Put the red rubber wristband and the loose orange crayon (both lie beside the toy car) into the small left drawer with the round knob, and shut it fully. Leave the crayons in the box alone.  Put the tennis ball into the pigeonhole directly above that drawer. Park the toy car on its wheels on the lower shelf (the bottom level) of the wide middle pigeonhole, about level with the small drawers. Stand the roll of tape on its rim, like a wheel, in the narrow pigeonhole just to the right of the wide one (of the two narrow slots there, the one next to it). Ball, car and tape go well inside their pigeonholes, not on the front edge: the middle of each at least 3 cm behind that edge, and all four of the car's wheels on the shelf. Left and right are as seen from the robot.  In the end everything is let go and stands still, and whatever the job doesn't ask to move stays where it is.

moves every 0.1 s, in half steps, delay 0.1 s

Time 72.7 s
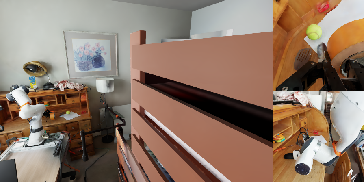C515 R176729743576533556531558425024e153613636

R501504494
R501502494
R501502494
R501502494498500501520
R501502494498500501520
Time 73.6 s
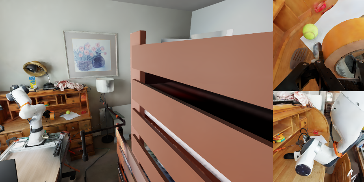C515 R176730740576534555530557423044e153613636

R453470475
R437462459
R426456452502500503535
R423454450501500509535
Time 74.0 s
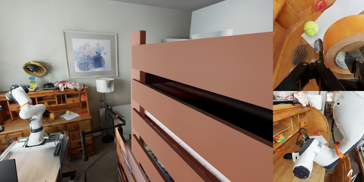C515 R170728737575536555529557423046e154610634

R433462471500504527532
R447470491498506543523
R461476511497510558513
R467484519497510571500
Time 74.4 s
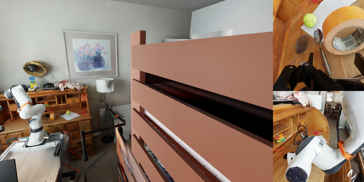C515 R158724732570547554520560422078e157604631

R475486520497514578500
R479488515496516581500
R483488507496518581500
R486488500495520579500
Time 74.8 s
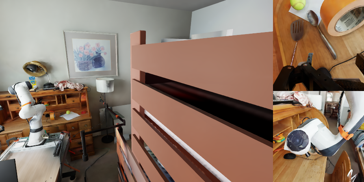C515 R153722737549572549491560420079e169594633

R493490493494522578500
R497490490496524577500
R513488484494528575500
R525486477493532573500
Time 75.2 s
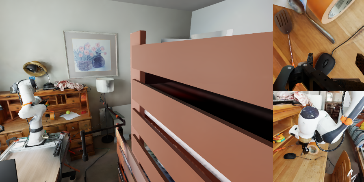C515 R151719738520588543459547422079e182587635

R544484472490536566500
R557482467491538560500
R570480460491538550500
R581482455490538541500
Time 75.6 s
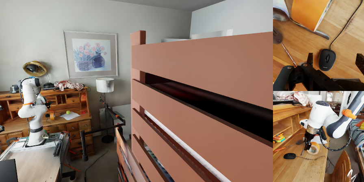C515 R157717736495593537431524432079e194582636

R591482448490540531500
R599484447489540525500
R597486446488538518500
R592488450489534513500
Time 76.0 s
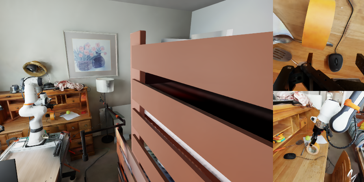C515 R170714730486593534415506448079e205578631

R570492457490526507500
R552498463491520504500
R528502473491510501500
R512506482493506500500
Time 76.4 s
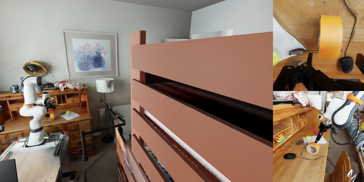C515 R181711725487593534408501461079e208575625

R505508489494502502500
R501508492496502501500
R501510494
R501510494
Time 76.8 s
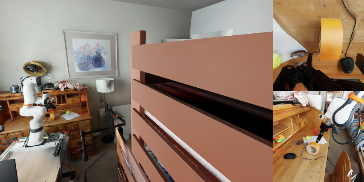C515 R182711724487593534408501462079e209575623

R499508496
R500506497
R500504500
hold
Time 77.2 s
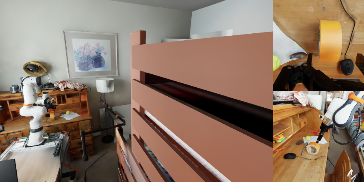C515 R182712723487594532408500462079e209575623

R500502503
R501502504
R501502504
R501502504
R501502504
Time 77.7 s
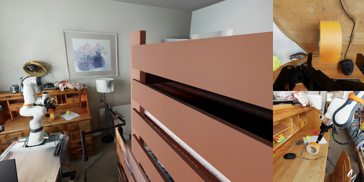C515 R182712723487594532407500462079e209575623

hold
hold
R497502502
R497502502
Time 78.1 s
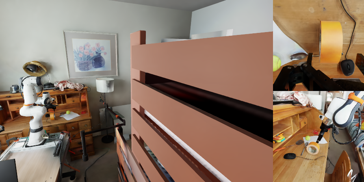C515 R182712723487594532407500462079e209575623

R497502502
R497500502
R497500502
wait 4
R499514506
R495528511
R493542517500502500500
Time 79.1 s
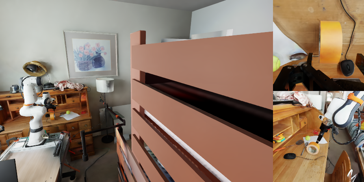C515 R182713723487594531408500462079e209575625

R492550523
R492550523
R495538521
R494530519
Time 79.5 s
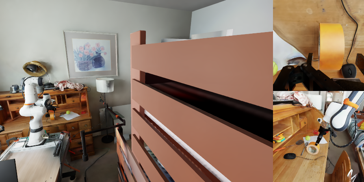C515 R181719725487594530407500463079e208578631

R496524518
R496520515
R496518515
R496516512
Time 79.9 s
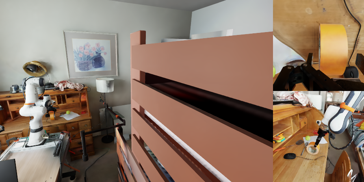C515 R181723726487595530407500463079e207580636

R496516512
R496516512
R498512511
R499506508
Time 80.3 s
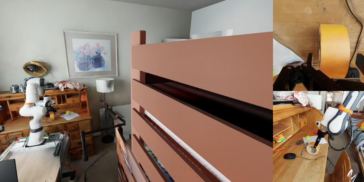C515 R180726727487595530407500463079e206581638

R499502508
R500498507
R499498506
R501498504
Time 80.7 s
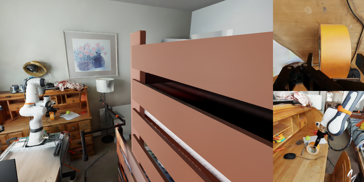C515 R180726728487594530407500463079e206582640

hold
hold
hold
hold
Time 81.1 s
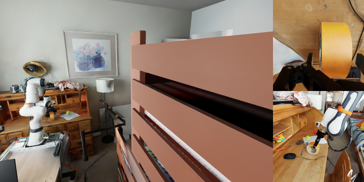C515 R180726728487594532407500463079e206582640

hold
hold
R500498497500502500460
R500498497500502500460
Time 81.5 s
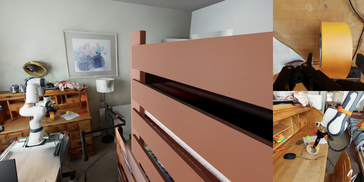C515 R180726729487594532407500463077e206582640

R500498497500500500460
R500498497500500500460
R500496497500500500460
R500496497500500500460
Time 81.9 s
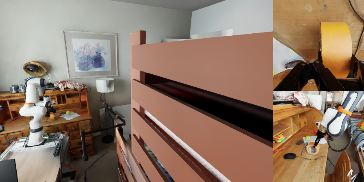C515 R180726728487594532407500463048e206582640

R500480497500500500460
R502466499500500500460
R504440517510498500490
R508416536522496499490
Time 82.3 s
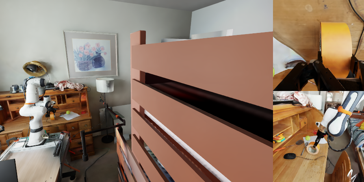C515 R180726729488594532407500463048e206582639

R514402564536494502490
R520400584547492504490
R530396604553492509490
R538390620555494512490
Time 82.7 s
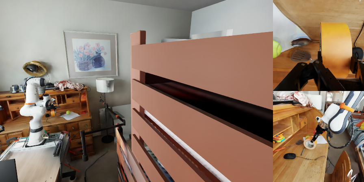C515 R180714738485586548408505462048e210580637

R538388625550496519490
R531388627545500525490
R520396618534500527490
R513404608527502528490
